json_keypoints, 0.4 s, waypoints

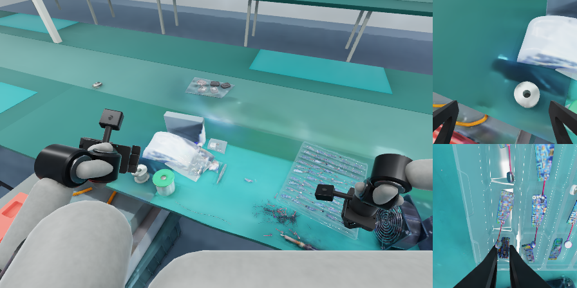R 325 -311 16, -4 -7 -100, 85 -52 0, 12. L 454 330 166, 73 14 -66, -2 -97 -23, 89. Base. Camera 64 63 599, 70 0 -71, 0 -100 0
{"right": {"points": [329.6, -302.4, 135.6, 311.3, -303.1, 15.9, 338.2, -319.6, 16.1]}, "left": {"points": [366.1, 313.2, 245.8, 453.3, 277.4, 153.6, 455.0, 383.6, 178.5]}, "base": [0.0, 0.0, 0.000]}

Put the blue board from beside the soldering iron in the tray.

{"right": {"points": [333.4, -299.7, 155.5, 317.6, -302.6, 36.0, 338.6, -315.5, 36.0]}, "left": {"points": [366.1, 313.4, 245.8, 453.3, 277.7, 153.7, 455.0, 383.8, 178.5]}}
